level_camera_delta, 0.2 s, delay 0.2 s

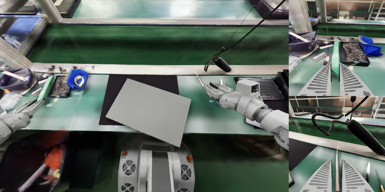R 329 510 324, -27 52 81, 95 0 32, 29. L -540 515 241, -5 53 85, 100 0 6, 23. Base. Camera 554, -1 89 46, 100 1 0

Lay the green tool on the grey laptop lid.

R500500500500500500501 L524445453500504500486 B500500500
